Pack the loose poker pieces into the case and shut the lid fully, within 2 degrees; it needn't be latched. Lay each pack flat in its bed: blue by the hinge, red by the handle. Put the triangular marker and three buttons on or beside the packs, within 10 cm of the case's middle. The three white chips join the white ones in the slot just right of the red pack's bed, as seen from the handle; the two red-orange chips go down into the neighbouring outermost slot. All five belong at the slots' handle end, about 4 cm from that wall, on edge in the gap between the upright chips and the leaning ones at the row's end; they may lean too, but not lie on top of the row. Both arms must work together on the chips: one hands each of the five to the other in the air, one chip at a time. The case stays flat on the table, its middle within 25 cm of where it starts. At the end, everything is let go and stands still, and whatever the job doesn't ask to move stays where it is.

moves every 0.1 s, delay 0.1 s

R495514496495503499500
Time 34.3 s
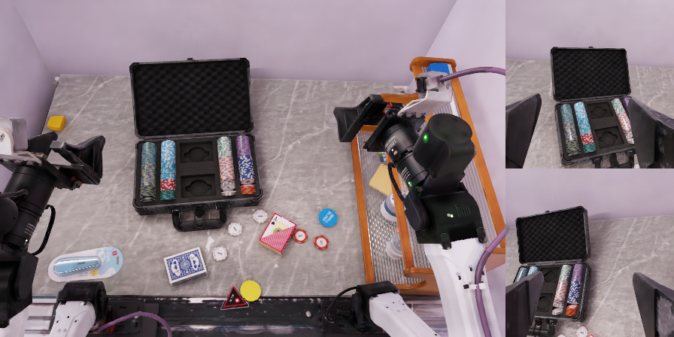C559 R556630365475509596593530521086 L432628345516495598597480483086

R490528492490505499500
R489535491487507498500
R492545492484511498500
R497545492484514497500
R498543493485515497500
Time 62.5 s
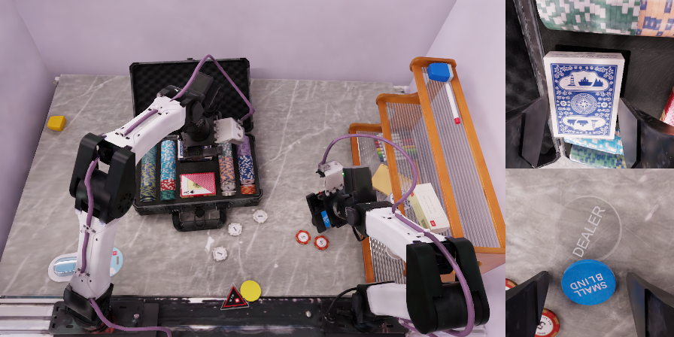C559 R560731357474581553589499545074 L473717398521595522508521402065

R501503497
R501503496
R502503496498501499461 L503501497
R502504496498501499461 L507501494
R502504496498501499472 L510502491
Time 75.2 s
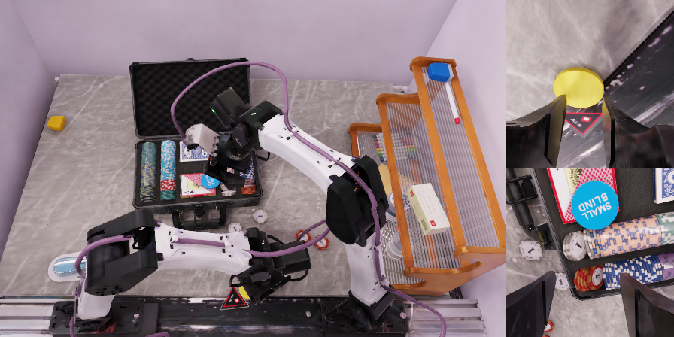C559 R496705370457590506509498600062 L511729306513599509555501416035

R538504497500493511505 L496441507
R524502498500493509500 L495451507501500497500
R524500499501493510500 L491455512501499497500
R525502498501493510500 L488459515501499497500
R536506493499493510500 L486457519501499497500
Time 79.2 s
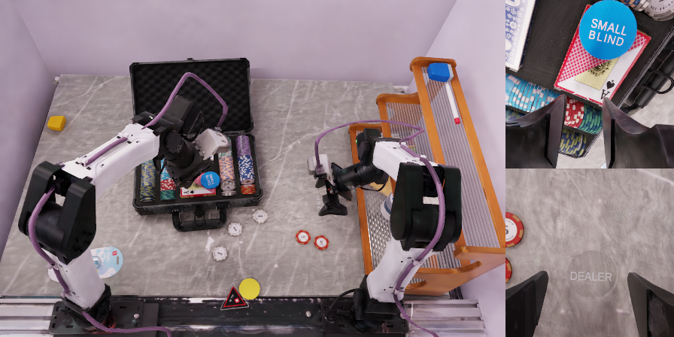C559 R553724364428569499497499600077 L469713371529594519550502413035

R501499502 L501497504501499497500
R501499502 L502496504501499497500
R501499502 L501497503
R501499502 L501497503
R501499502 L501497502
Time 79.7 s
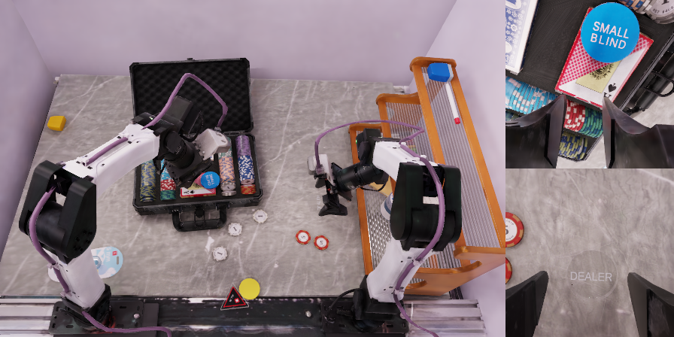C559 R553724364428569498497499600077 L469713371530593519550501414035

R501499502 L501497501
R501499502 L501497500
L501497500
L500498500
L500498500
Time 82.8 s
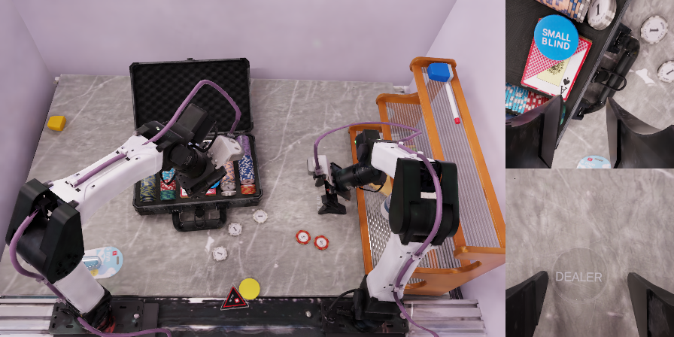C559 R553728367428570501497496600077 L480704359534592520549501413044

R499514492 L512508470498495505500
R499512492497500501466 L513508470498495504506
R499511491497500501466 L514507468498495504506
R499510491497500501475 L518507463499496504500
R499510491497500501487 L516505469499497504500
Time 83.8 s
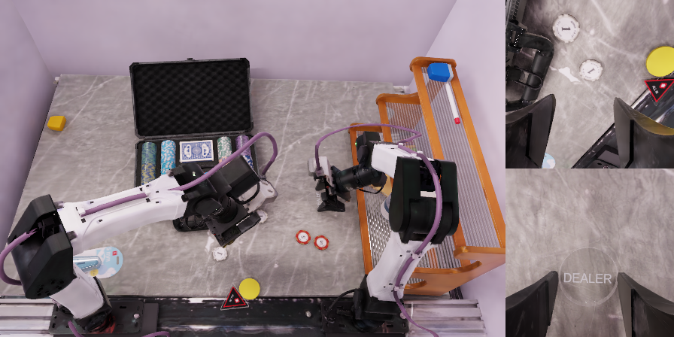C559 R553729367427569502498496600056 L497705332532593517551498414057

R499510491 L514507471500495505506
R499510491497499499490 L518507466500495505500
R499510491497499499490 L516507472500497505500
R499495491497499499490 L517508475500496505506
R499480490497499499490 L517511477501495505506
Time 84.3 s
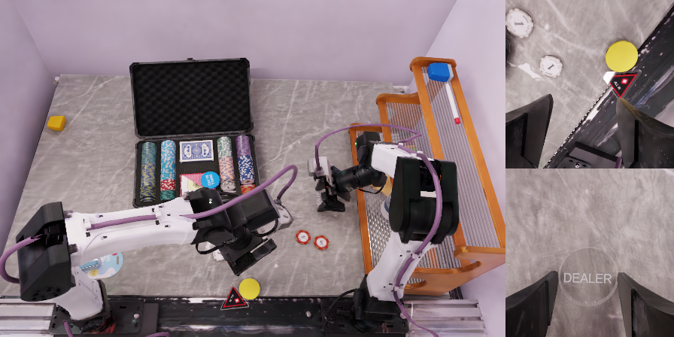C559 R553729367427569502498496600056 L503705318531594515552497415063

R499465490497499499490 L519512473501495506500
R499464492 L515512477501497505500
R496453500 L512519484502497505500
R493449502 L509527490502496505500
R491450500 L509532493503497505500
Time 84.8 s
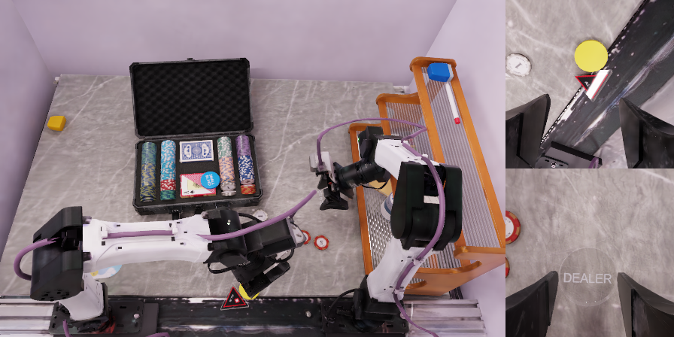C559 R554721366428569500498498600056 L509707309529594514554496416068

R485452501 L508544495503498504500
R477455501 L504553497503499504500
R476461500 L501553501503499503500
R469466505499502501490 L503539503503499503500
R464470508499503501490 L505524504504500501500
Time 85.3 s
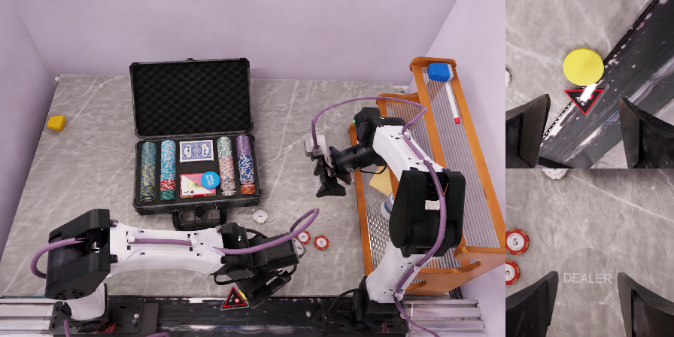C559 R548709368428569499496498600056 L510720306526595514556497417068

R464474510500504501490 L505513503504500501500
R460477516502504501490 L502511503504500502500
R459482521503505501490 L499512502503500503500
R455485524503505501490 L497512502503500503500
R464489521503504501490 L497512502502500503500
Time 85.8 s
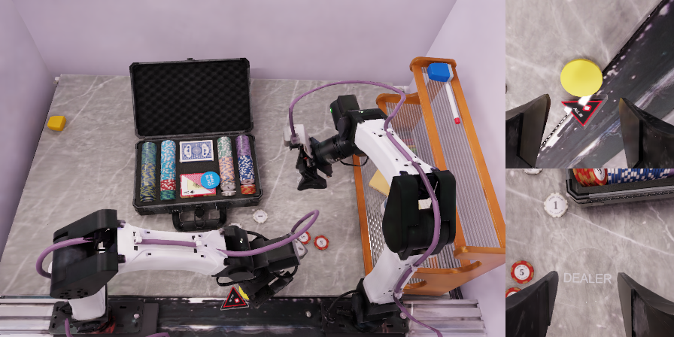C559 R535704370428569498498500600056 L512722307528595516556497417068

R464492523502504501490 L496509501502500503500
R463493523502505501490 L498505500
R456491527503505501490
R462491522504503501490
R461490522504503501490
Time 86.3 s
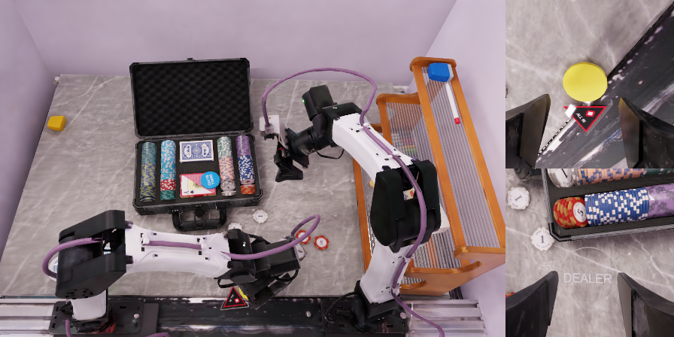C559 R521704376428570499500502600056 L511725308526595518556500417068

R461490524504504501490
R455489528504505502490
R462490523504504502490
R459490521503503502490
R459489522503504502490
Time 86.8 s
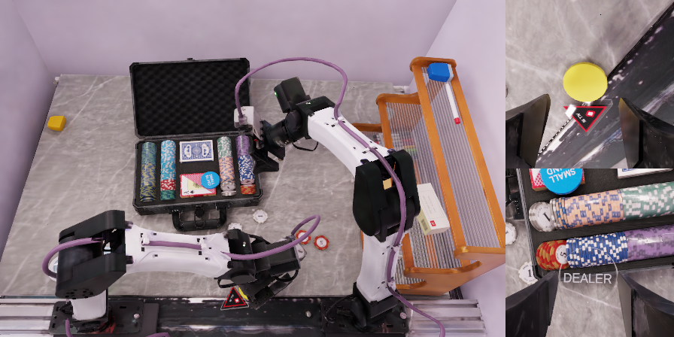C559 R508704381429570500502502600056 L511725308526595518556500417068

R452487526504504502490
R461489520504503502490
R460489518504503502490
R459489519504503502490
R452487523504504502490
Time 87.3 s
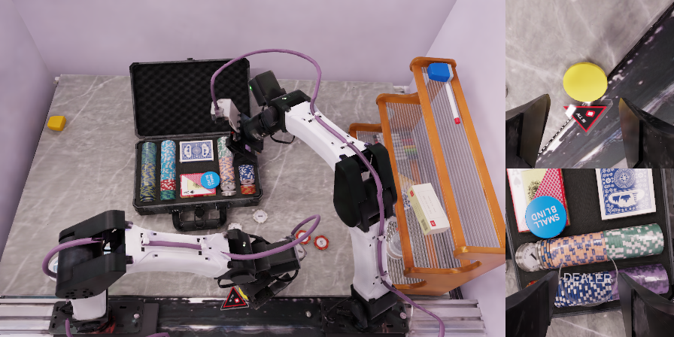C559 R495704387429570501504502600056 L511725308526595518556500417068

R462489519503503502490
R465495512502503502490
R471498509501503501490
R470497511501503501490
R474495512502503501490
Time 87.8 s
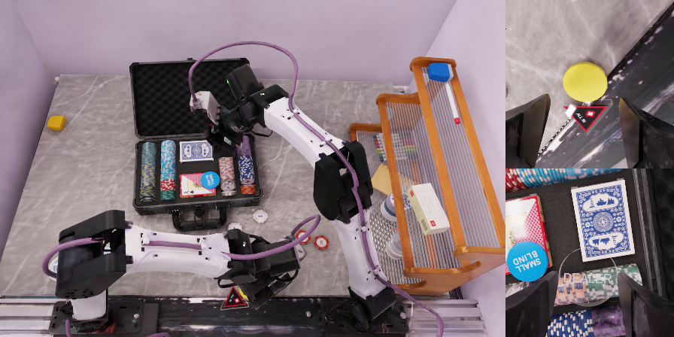C559 R482705393429570504506500600056 L511725308526595518556500417068

R481499507
R487501502
R490501502502501502490
R491502503503501502490
R491505503503501502490
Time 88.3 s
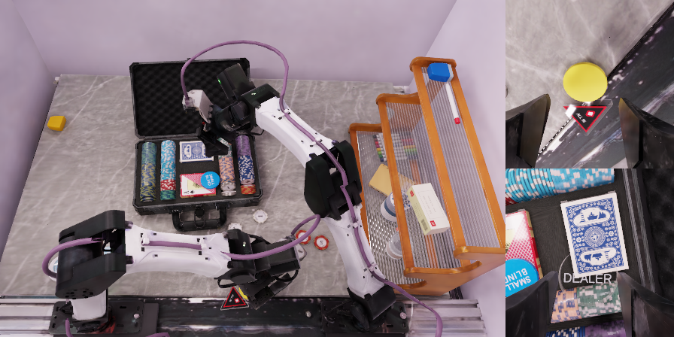C559 R479707395429570505507501600056 L511725308526595518556500417068

R491506503503500502490
R490505504503500502490
R489502504504500503490
R490501504504500503490
R490500503503500502490
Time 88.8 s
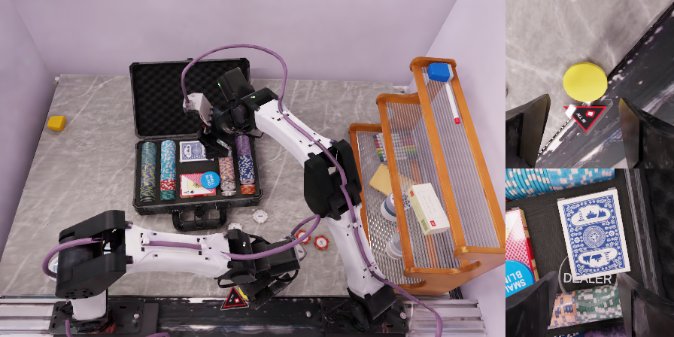C559 R479711395429571505508501600056 L511725308526595518556500417068

R490496503503500502490
R490494504504500503490
R490494504504500503490
R490493503504500503490
R493495502
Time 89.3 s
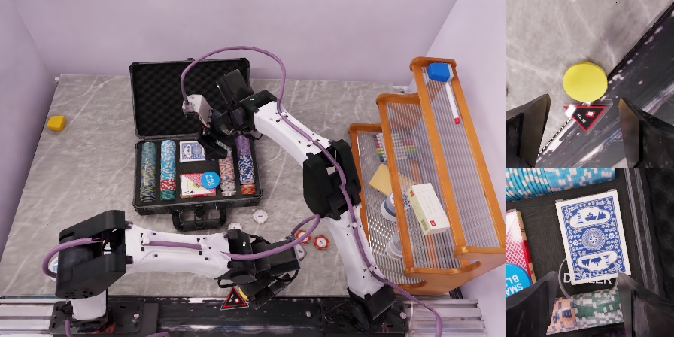C559 R478711395429570505508500600056 L511725308526595518556500417068

R497497501
R500498501
R502499501
R503499500
R503499499
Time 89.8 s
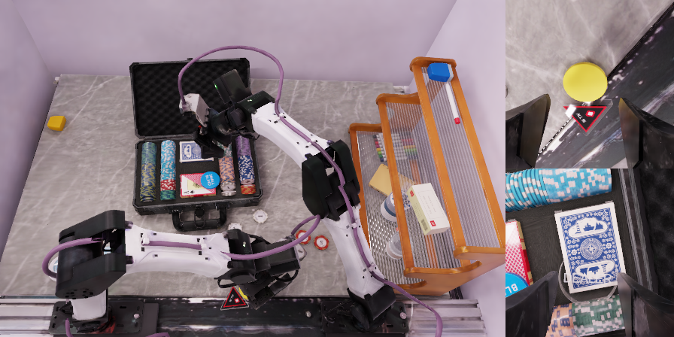C559 R476711396427568507508498600056 L511725308526595518556500417068

R502499499
R501498499
R500496500
R500496500
R500496500
R500496500
R500496500
R500496500
R500496500
R500496500
R500496500
R500496500
R500496500
R500496500
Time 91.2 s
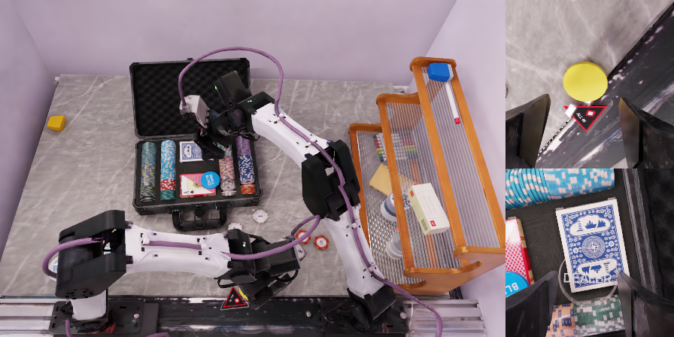C559 R476712395428569506508499600056 L511725308525595518556500417068

R499496500
R499496500
R499504501 L501511501500503500500
R499511502 L502523502500505500500
R499516502 L503525502500505500500
R499522501 L506524502500505499500
R499519500500499500514 L508518503501504498500
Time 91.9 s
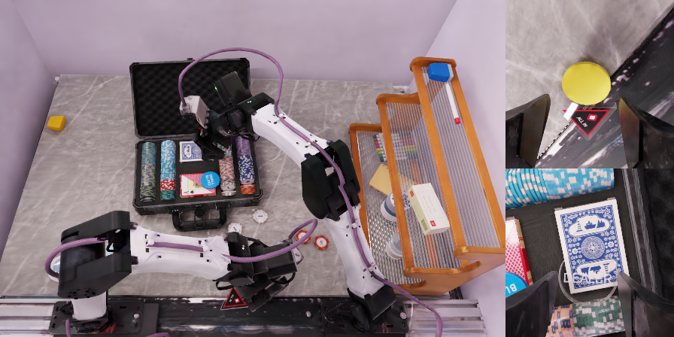C559 R476713395428569506508499600056 L510729307524596517555501417068

R498514501500499500513 L508513504501503498500
R499511501500500500511 L508509504501503498495
R499512501 L507508504501502499495
R503497498499501499500 L505507503501502499467
R507483495 L504506503501502499471
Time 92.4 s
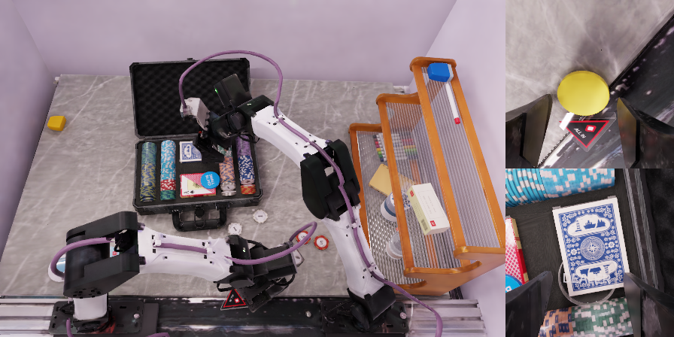C559 R476714396428569507508498600068 L510732307525595516554500416064

R507482494499501498500 L504506503501502500479
R517476487498504496500 L503506503501502500486
R525472482498507495500 L503506503501502500486
R523479483498506495500 L503506503501502500486
R530491478496508493500 L503497502
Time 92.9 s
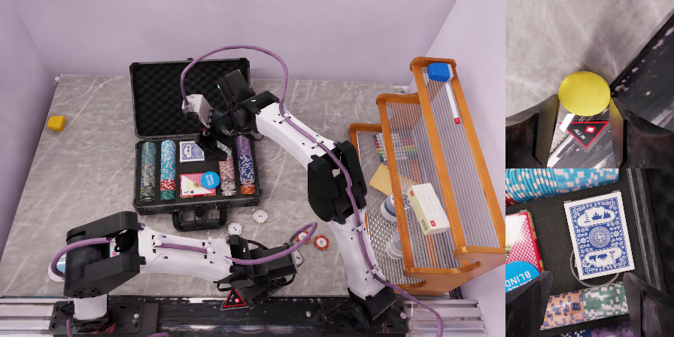C559 R479706392429570508510498600068 L511732307526595516553500415049

R534506477495509491500 L502489502
R542519471492511489500 L502481502
R544518472493512489495 L502474502
R543511476495513490495 L503466503
R543508478497514491500 L503462503
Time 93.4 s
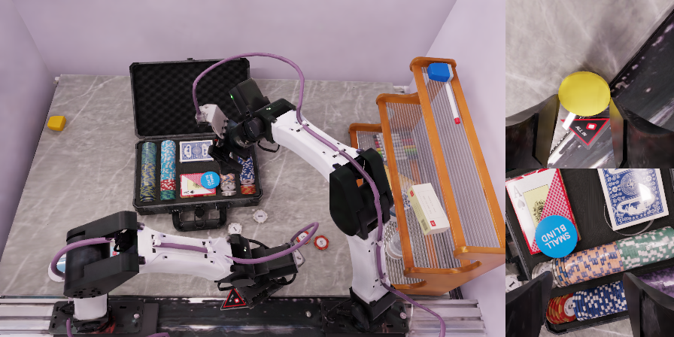C559 R490705382436577509517502599067 L510731307525596516553500415049

R532507487498511493500 L501465503
R532510485497511493500 L500464503
R534512484497511492500 L499463504
R542517476495513490500 L499460506501500497490
R535513482496511492500 L500464506501500497490
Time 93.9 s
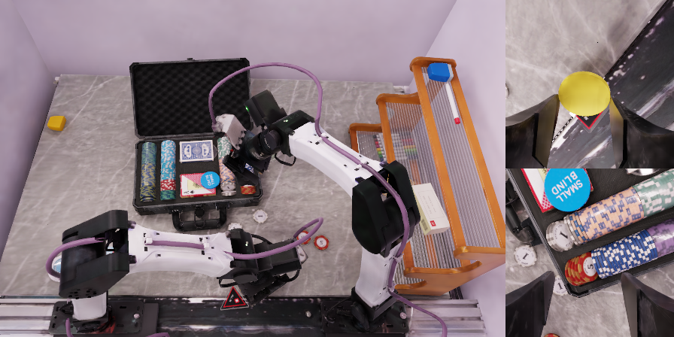C559 R504705372445582515529503596064 L511724307523596516552501415049

R534510483496511492495 L499464507501499497490
R536512480495511491495 L497465508500499497490
R544517473493512489500 L496464509
R537516476493510490500 L497467508501500497490
R538515476494511490500 L497466509501500496490
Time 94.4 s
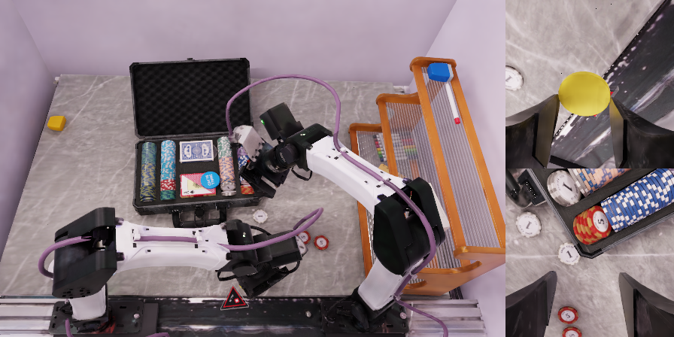C559 R515706365453586519540502592059 L510718309523596516553501415049

R539515475493511490500 L496468508501501497490
R546519469492513488500 L494467511501500497490
R538516476493511490500 L496469510501500497490
R538515475493511490500 L495470511501500496490
R539516474493511489500 L494471512501500496490
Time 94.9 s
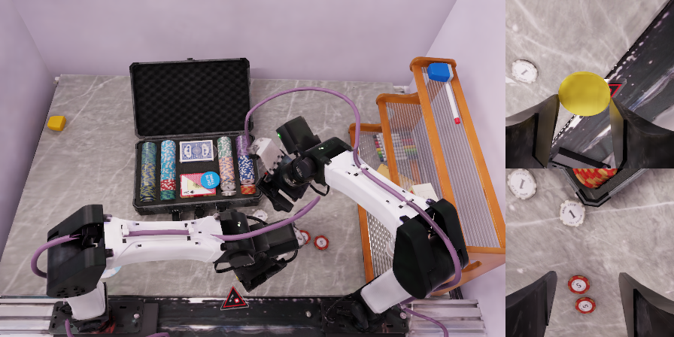C559 R527706357461590521549501587059 L508714312523596516553502415049

R546518468491512488500 L492471514501500496490
R539516473492510489500 L494473512501500496490
R539516472492511489494 L493473513501501496490
R540518471491511488494 L493473514501501496490
R546521466490512487500 L491472516501501496490
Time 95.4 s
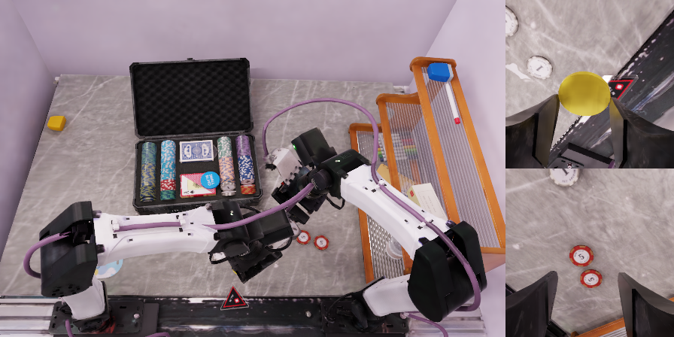C559 R538708349470593522558499582056 L505711316523596516553502415049

R542526469491511488500 L485473525501501496490
R535531473492509490500 L481475532501501496490
R528534478492508491500 L477477536501502497490
R520539486493506493500 L475480538501502497490
R513542494496504495500 L474483536501504498490
